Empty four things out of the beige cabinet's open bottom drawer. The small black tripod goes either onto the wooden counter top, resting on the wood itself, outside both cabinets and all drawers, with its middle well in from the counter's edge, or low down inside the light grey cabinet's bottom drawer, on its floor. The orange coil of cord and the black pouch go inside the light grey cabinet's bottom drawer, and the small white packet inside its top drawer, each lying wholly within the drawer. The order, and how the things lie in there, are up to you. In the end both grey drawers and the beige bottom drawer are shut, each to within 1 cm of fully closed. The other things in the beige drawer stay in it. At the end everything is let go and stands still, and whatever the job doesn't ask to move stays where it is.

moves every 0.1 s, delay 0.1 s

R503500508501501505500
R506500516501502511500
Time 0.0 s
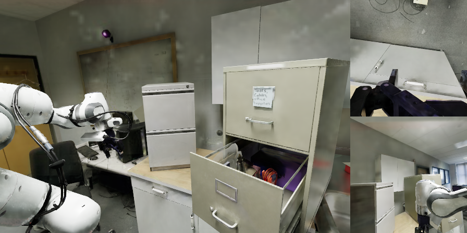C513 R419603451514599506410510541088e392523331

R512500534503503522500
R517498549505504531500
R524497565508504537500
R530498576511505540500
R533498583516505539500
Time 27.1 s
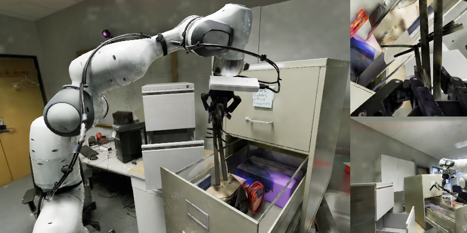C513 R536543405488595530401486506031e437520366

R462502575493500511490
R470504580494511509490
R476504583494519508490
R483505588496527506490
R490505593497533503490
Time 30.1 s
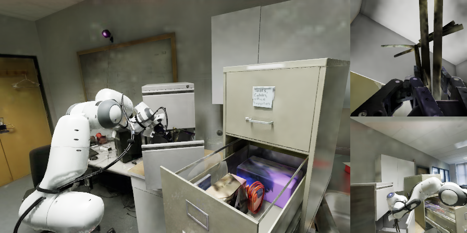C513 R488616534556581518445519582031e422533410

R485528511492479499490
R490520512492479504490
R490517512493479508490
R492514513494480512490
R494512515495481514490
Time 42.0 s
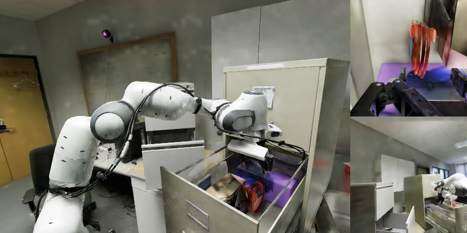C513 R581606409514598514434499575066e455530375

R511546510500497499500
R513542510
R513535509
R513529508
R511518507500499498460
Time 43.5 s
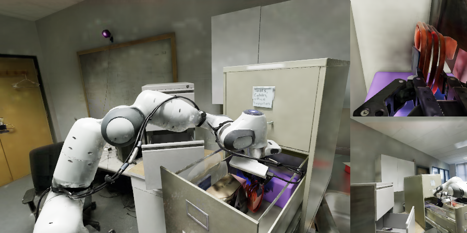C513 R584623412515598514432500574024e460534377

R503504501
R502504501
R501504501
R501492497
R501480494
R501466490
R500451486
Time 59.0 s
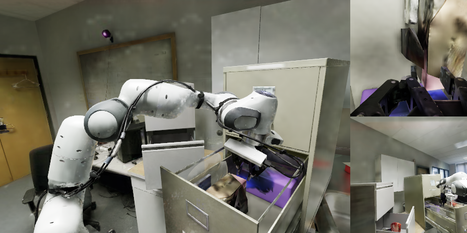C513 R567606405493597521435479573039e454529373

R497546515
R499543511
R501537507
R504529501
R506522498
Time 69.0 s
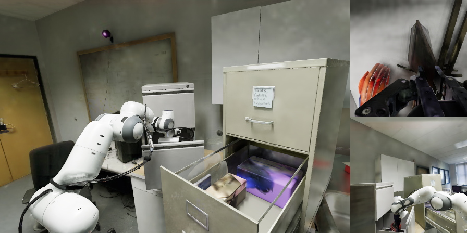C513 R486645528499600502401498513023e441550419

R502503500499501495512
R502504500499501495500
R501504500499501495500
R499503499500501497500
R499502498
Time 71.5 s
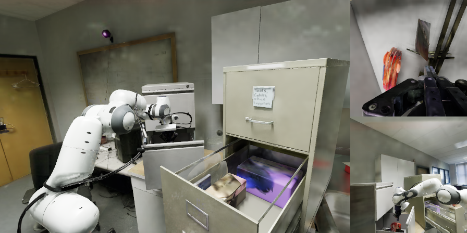C513 R487616524509599510401507513000e434536407

R488427425516493498500
R487443414519492500500
R488456407521492501500
R489484405521490501500
R490506405521489501500
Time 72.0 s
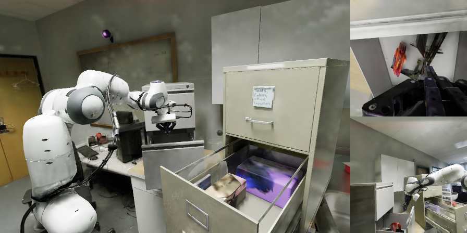C513 R486590500509594532400507506000e421518377

R492536417521489502500
R495558428521490502500
R500564451521493503500
R503562470521495504500
R504543502516497503500
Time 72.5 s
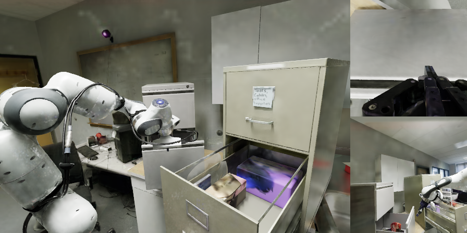C513 R486605472500584555400502498000e410515354

R505526527512498502500
R505510540508499500500
R506503543505499499500
R509498539503499498500
R512496535502499498500
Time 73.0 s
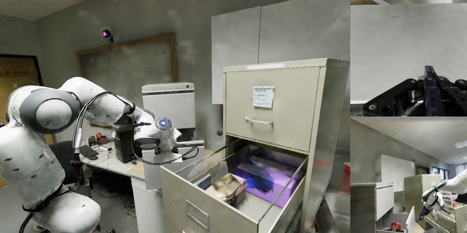C513 R484616475496576564400498496000e416515357

R512495532503499498500
R512496532503500498500
R510496532503500498500
R510497532
R509497534
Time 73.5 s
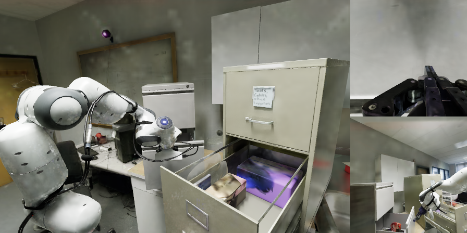C513 R485615482496576565400498496000e418516363

R509497534
R508497540503499498500
R508497546504499499500
R506496559505499498500
R506495570505499498500
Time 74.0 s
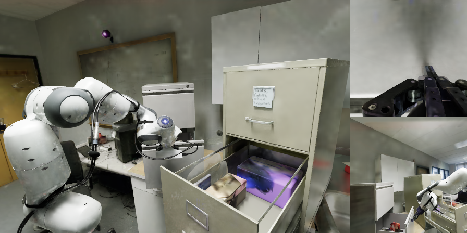C513 R485616488496575566400498496000e419516368

R505495581506499498500
R505495588507500498500
R506495592508500498500
R506494594508500497500
R507494592508500497500
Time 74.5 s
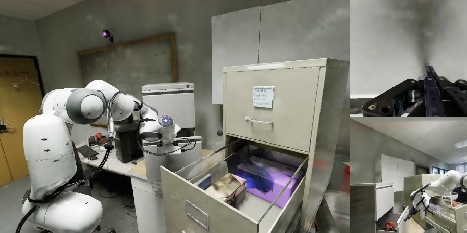C513 R483616507495572569400497496000e422519382

R507494590508500497500
R508494585508500497500
R508494580507500498500
R508494574507500498500
R508494569507501498500
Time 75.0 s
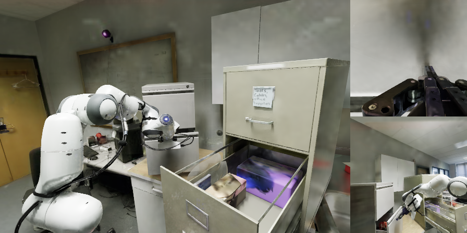C513 R483616529494568573400498494000e425525396

R507495561506502499500
R506495556506502499500
R505495552506502500500
R504495549505502500500
R504495545505502500500
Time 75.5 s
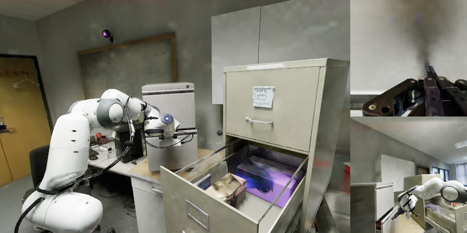C513 R483616541494566575400499493000e427531405

R504495541505502500500
R504495538504502499500
R504495535504502499500
R503495534504502499500
R503496533504502499500
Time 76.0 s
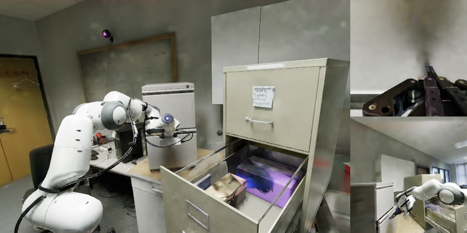C513 R483616548494564576400499494000e428534409

R503496533503501500500
R502496532503501500500
R502496529503501499500
R502496526503501499500
R502496523
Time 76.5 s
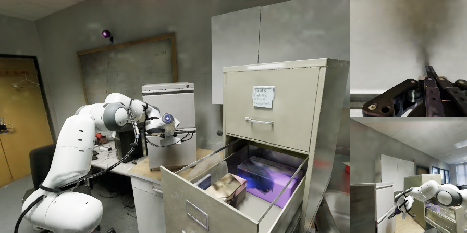C513 R483615551495564577400499494000e428536411

R502496521
R502496521
R501496520
R501496519
R501496516
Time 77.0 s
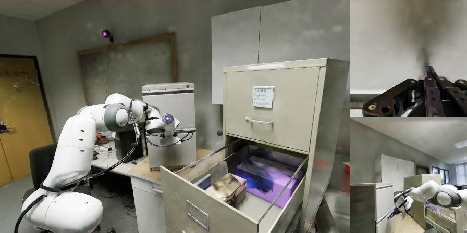C513 R484616554495563577400499495000e428537413

R501495512
R501494508
R500494508
R500494508
R500494508
R500494508
R500494508
R500494508
R500494508
R500494508
R500494508
R501494496
R501494483
R502492464502500501540
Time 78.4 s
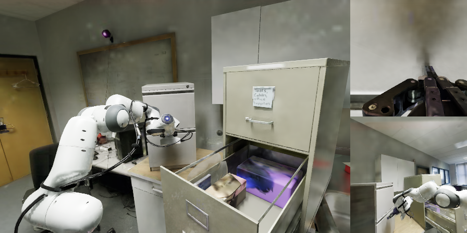C513 R484616555496563578400499496000e428538413

R503491444502499502540
R503480438504496510540
R501468439507494519540
R498450454512492529540
R497438468515491535540
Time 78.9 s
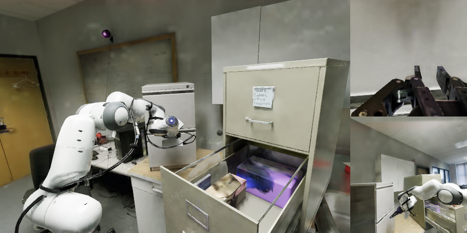C513 R488612547490558581401488497034e431534408

R496427479516492539540
R495419488516492542540
R494407491516494542532
R494400492515494542523
R493396491514495541514
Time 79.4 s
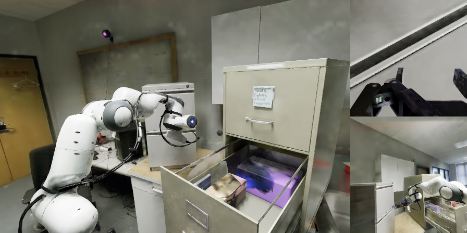C513 R490586543463529588419444484078e438532401

R492395490513495540506
R490395488511495540500
R488394485509495541500
R486395482506497541500
R484396480503498542500
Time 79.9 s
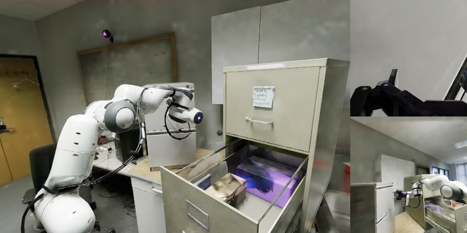C513 R489550545454494589457414472088e441532398

R482410489500499537500
R483424499498500532500
R486450508498501521500
R489470515498501513500
R493485509499500507500
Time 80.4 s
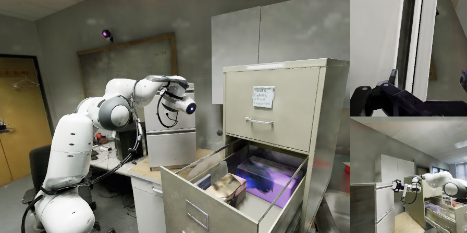C513 R485522547461477589494404472088e437529395

R497492503500500504500
R501494497
R501494494
R500493493
R499492492
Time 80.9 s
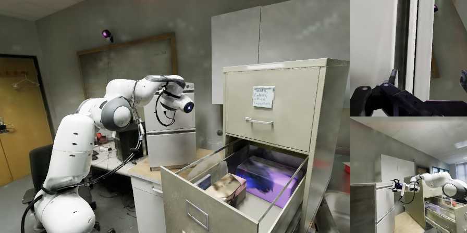C513 R484521551462476589498404474088e438530397

R499493492
R499495492
R499496493
R498499494
R497501495
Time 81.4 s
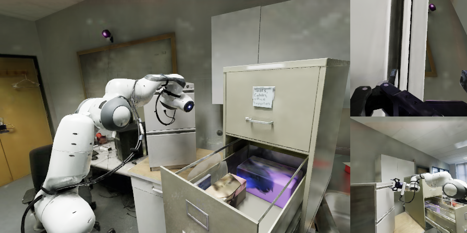C513 R485519550462475589499404473088e437529397

R497503496
R497504497
R498503498
R499501499
hold
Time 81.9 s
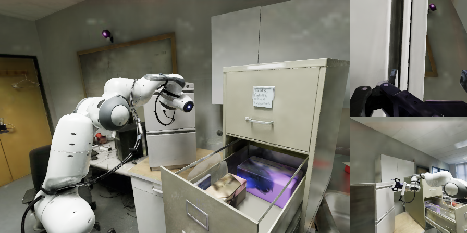C513 R484519549462476589499404473088e437528396

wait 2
R500499506
R500499513
R500499519
R500499525
R501499529
R502500531
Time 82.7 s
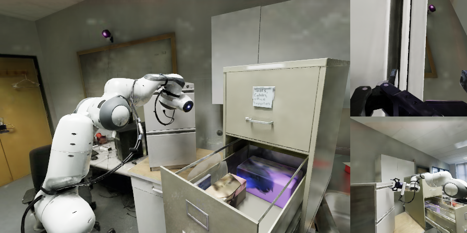C513 R483519550461475589499404473088e437529397

R504500531
R504500530
R505499528
R504499527
R504500523
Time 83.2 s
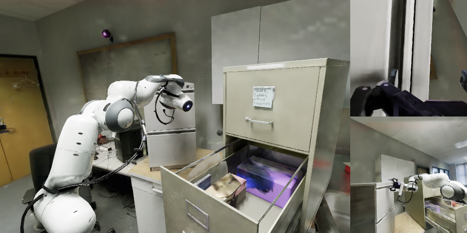C513 R483518556461474588499404472088e439532401

R504501520
R504500516500500500500
R504498514502500500500
R504497512505500500500
R504495511507500500500
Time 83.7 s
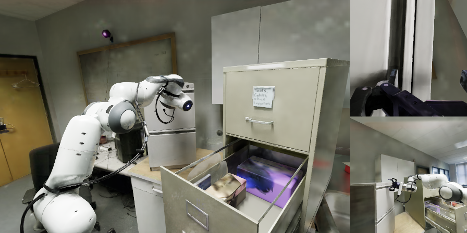C513 R483518558461473588499404471088e440534403

R504494509509500500500
R504494506510500499500
R504493504511500499500
R504493503511501499500
R504493501510501499500
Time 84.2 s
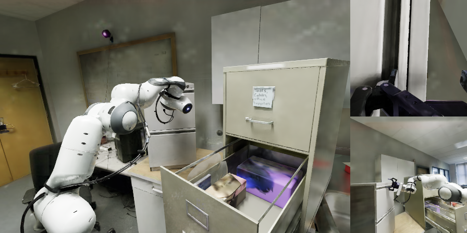C513 R483516558461465585500407463088e441535404

R504491499510501500500
R504489493508500499500
R504487489506500499500
R504485482505500499500
R504484476504500500500
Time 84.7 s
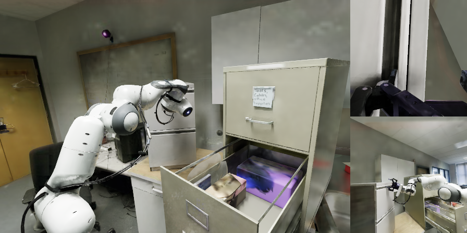C513 R483516557461460583500410457088e441536404

R505482468504501500500
R505480462503501500500
R505479454503502499500
R505478447503502499500
R505478438503502499500
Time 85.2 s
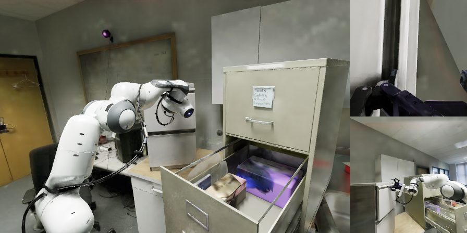C513 R484516550461459582501410456088e440532399

R505478432504502499500
R505478428504502499500
R505478426504502499500
R504478425503502499500
R504478425503502499500
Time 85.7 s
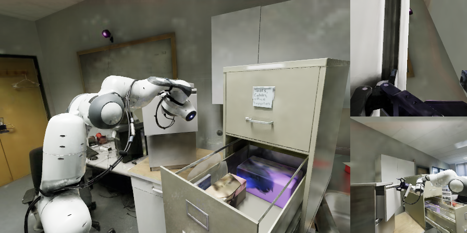C513 R485516531461459582501410456088e434524387

R503478425503502499500
R503478425503501499500
R502478426503501498500
R502478426503500498500
R501479429
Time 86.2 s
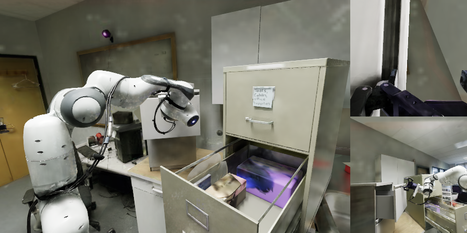C513 R487515510462458583501411455088e427518375

R501480431
R501481435
R500483438
R500492445496500500500
R499501451491499500500
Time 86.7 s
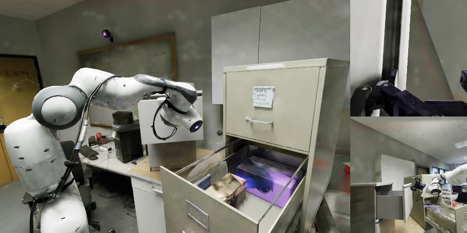C513 R488515490462458582499411454088e420516365

R498503461486499499500
R498503470483499499500
R498503479480499499500
R499505487478500500500
R501507492478501500500
